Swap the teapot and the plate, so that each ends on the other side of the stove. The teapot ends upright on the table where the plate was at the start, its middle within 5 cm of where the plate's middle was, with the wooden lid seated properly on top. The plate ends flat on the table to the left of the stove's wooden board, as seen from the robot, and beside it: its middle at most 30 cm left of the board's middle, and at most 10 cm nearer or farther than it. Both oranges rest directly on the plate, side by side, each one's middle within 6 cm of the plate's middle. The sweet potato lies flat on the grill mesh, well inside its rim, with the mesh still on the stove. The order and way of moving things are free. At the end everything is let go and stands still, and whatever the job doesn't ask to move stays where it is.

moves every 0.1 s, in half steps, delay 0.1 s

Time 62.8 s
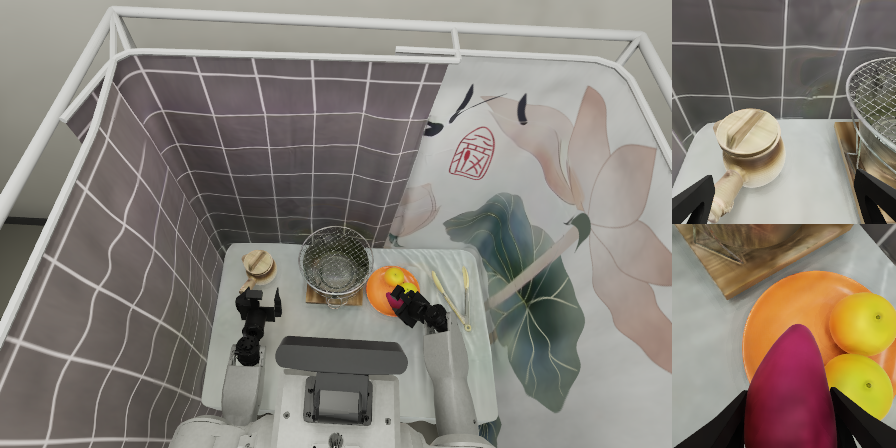C561 R557822354459579546561486578051e582788221 L446792356504534594600500496089e445782196

R481408510525490522490
R472408515525488525490
R466418518525488525490
R456430524525488522490
R447436531521490520490
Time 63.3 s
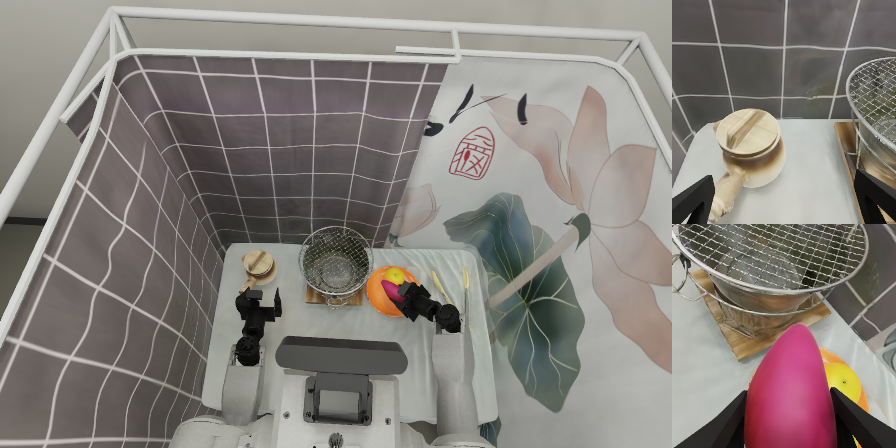C561 R550800357439557555556482581051e578789221 L446792356504534594600500496089e445782196

R445450536506492506490
R439464538496494491490
R438466540492494485490
R468472531498496490490
R472484532498498490490
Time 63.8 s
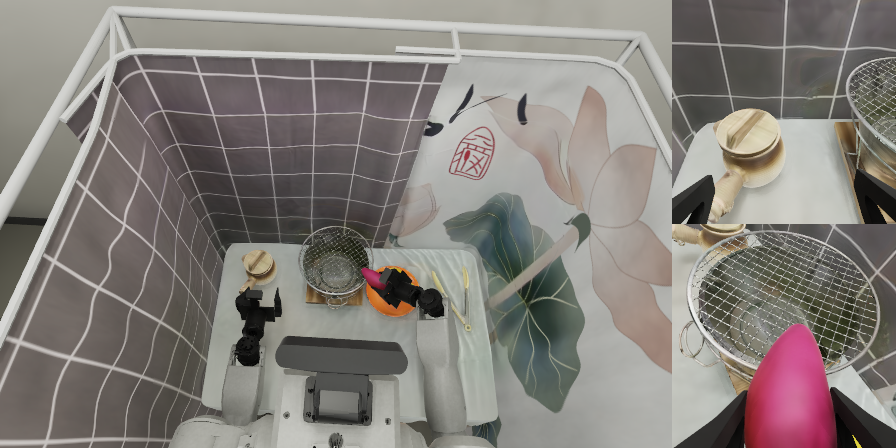C561 R534790364434556551551483584051e574791233 L446792356504534594600500496089e445782196

R457498534493498487490
R435500538490496488490
R463488535498498492490
R464490533498498492490
R454502537494498490490
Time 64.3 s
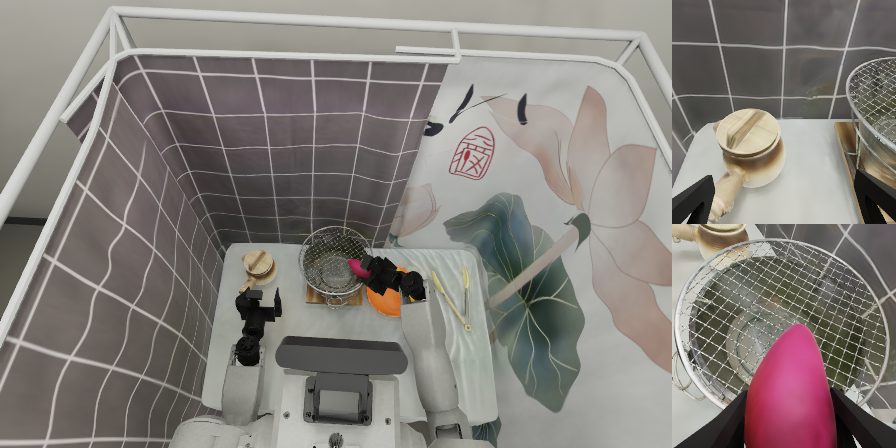C561 R524789371439564547547482586051e574791246 L446792356504534594600500496089e445782196

R435504538492494489490e466498568
R463492532498498492490e468498548
R457492534497498494490
R446504535494496490490
R444510538493496487490
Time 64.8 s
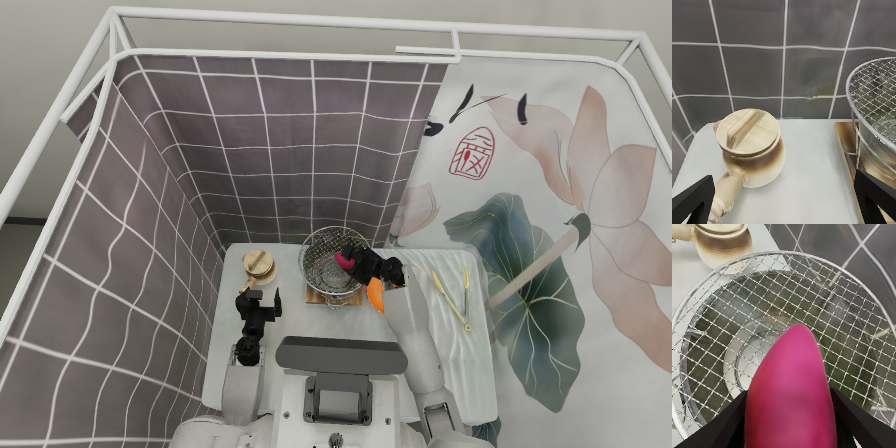C561 R511791378443572540543484589051e568790257 L446792356504534594600500496089e445782196

R463512535496500491490e456494540
R471522525e448500518
R477532513
R487540500
R498528499
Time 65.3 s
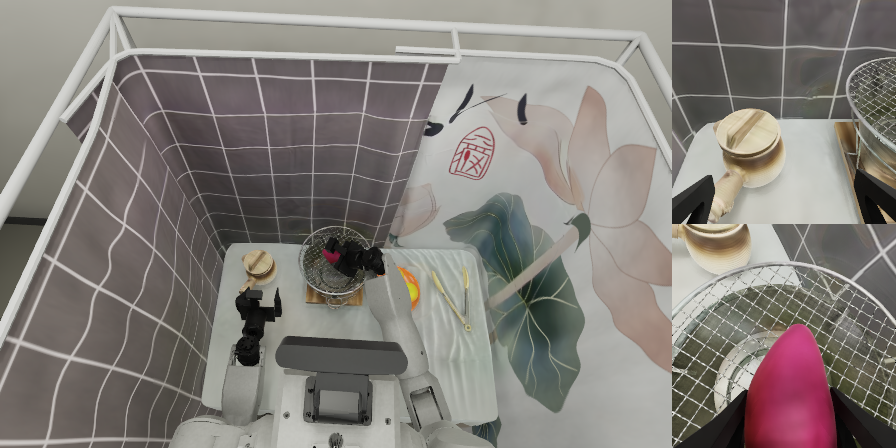C561 R502796384446575538541484590051e560789265 L446792356504534594600500496089e445782196

R504516502e476502494
R503506504501500498527e477502497
R497502501500500500527
R490500497499498502519
hold
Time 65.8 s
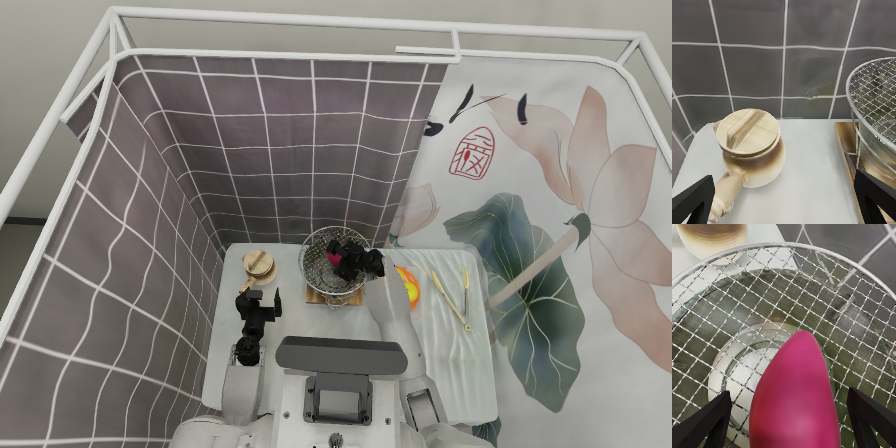C561 R504799384448576538541484590076e558790263 L446792356504534594600500496089e445782196

hold
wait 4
R508480493
R518462487
R536438471
R553428460504500502500e521504477
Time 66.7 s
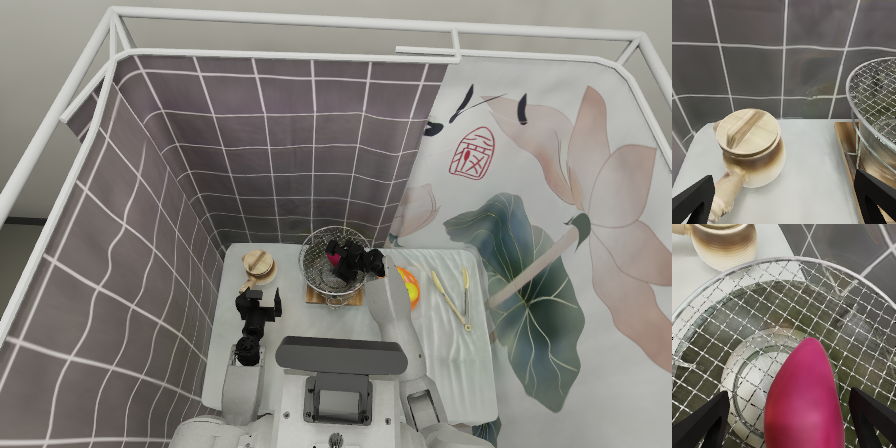C561 R504794381446576536540486590077e558790262 L446792356504534594600500496089e445782196

R555438457513502514500e495512441
R538462450520502526500
R518484435517498532500
R516492436515498528500
R518492457512502520500
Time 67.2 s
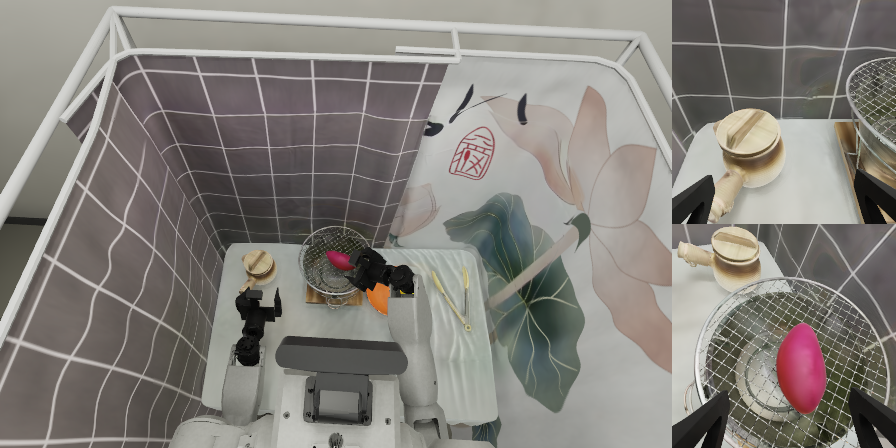C561 R515781370434560545543480588077e558792248 L446792356504534594600500496089e445782196

R516492465509502516460
R512490473509500514460
R511492474507500513460e505500460
R511496479506502510480e512500465
R510498481505500507500
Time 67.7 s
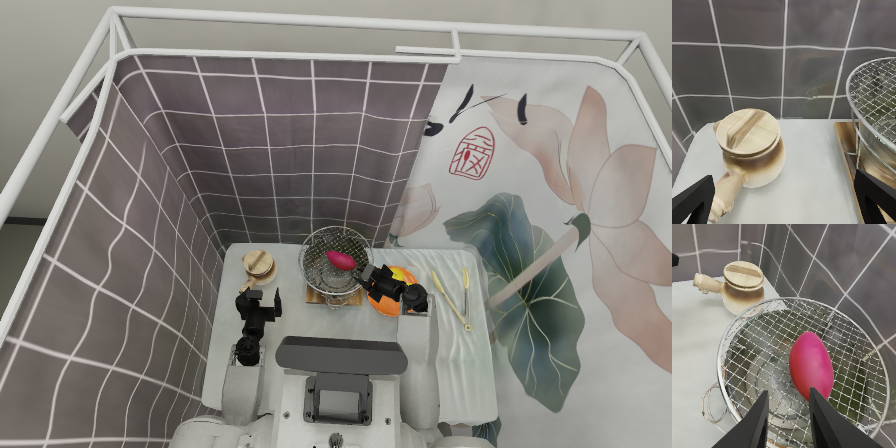C561 R518778363426545550546479586023e555793235 L446792356504534594600500496089e445782196

R511498488
R507498490503500504500
R507494488504502505500
R509496487505502507500e510498476
R507500486503500506500e516498479
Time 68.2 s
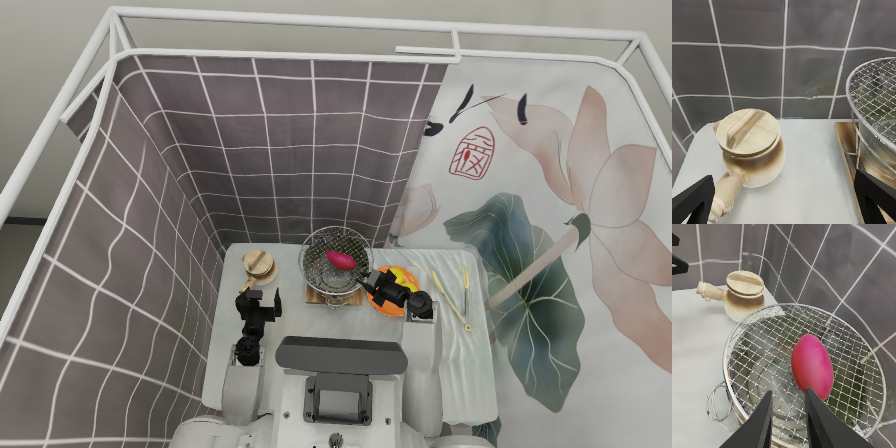C561 R520776360424539552548478585021e555793230 L446792356504534594600500496089e445782196

R506504492
R505502498
hold
hold
R506508501499502497500e505500496
R513528505498508490500e513498489
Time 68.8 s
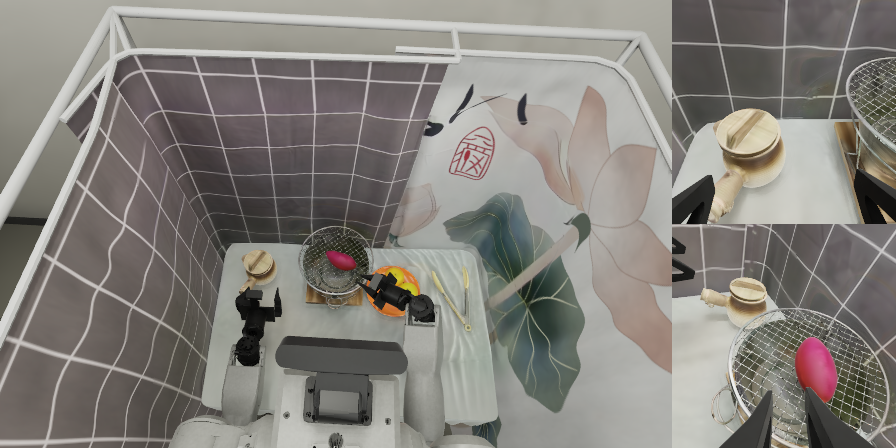C561 R520776358423537552548478585021e557792227 L446792356504534594600500496089e445782196

R523558508499512481500e523498478
R532588503496516473500e534494466
R544610498497520467500e543492457
R557624491499520459500e552488448
R566630483501518451500e560484446
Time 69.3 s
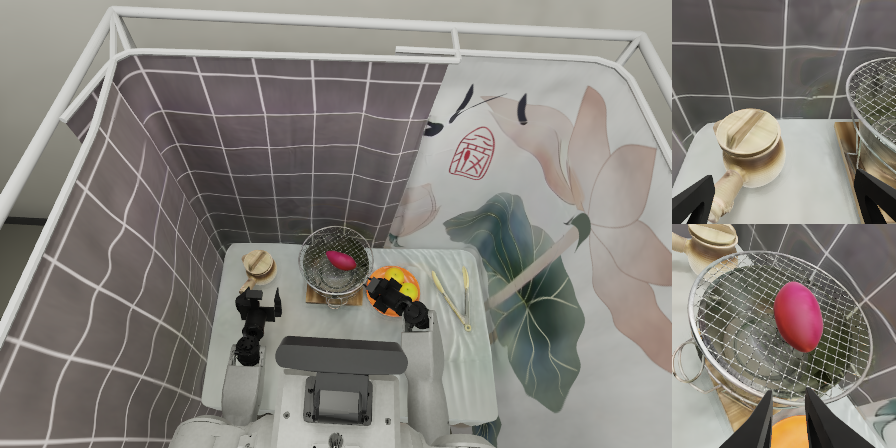C561 R529793361442551564554466577021e564791221 L446792356504534594600500496089e445782196

R572628475506516446500e564480443
R577620466508512446500e567476442
R577612457511508445500e569472442
R571596452516502445500e568468443
R560580446516496448500e567466447
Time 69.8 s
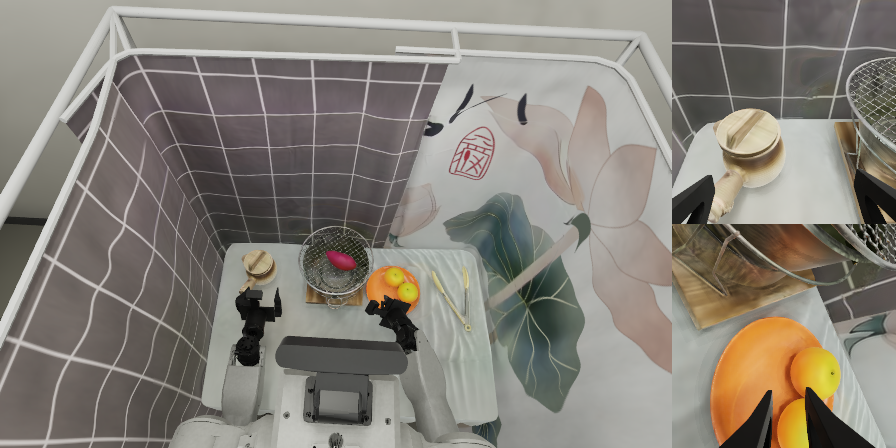C561 R547820356479561576540434564021e578786208 L446792356504534594600500496089e445782196

R549568442516492452500e561464453
R538554445518488457500e556466459
R527544449514486465500e548468464
R518534453512486473500e539472473
R510522464510488481500e531478480
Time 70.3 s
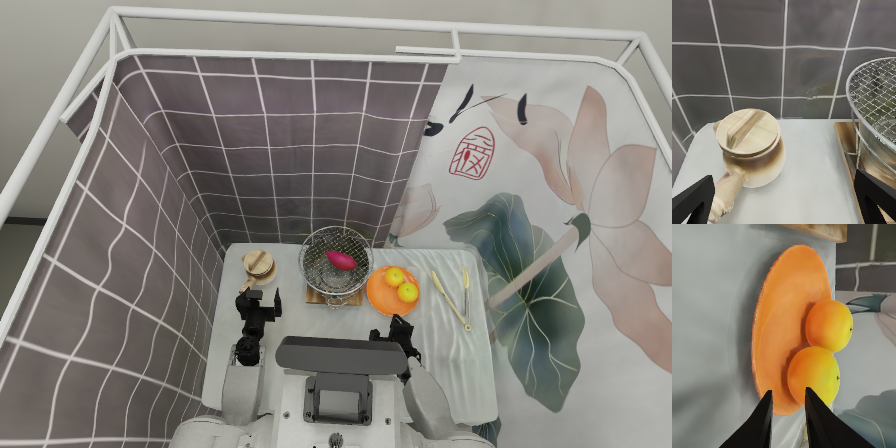C561 R557833345495552585507415552021e591779198 L446792356504534594600500496089e445782196

R506516476505492487500e518486487
R501508489501498494500e507494495
R499502497
hold
hold
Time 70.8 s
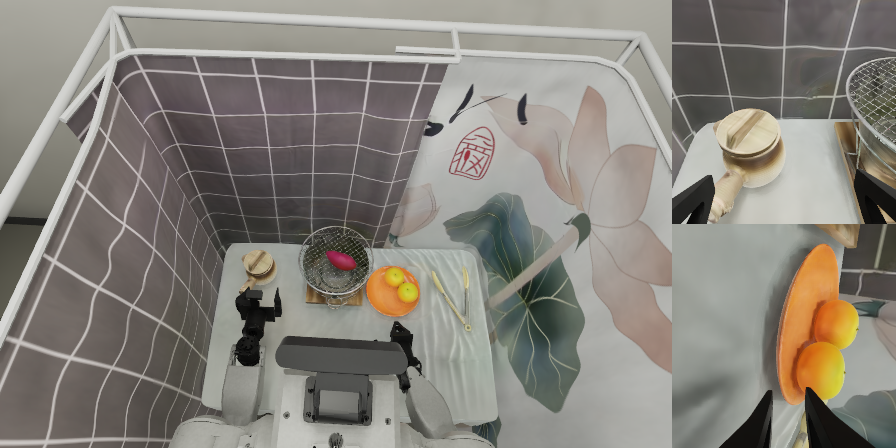C561 R557836340495550587498413550021e595776195 L446792356504534594600500496089e445782196

hold
L497500501501500503500e500500500
L492504502502500508500e500500500
L482506504503500515500e499500502
L472514506504500522500e497500501
L467516507506500531500e496502503
L464520508507502538500e495502504
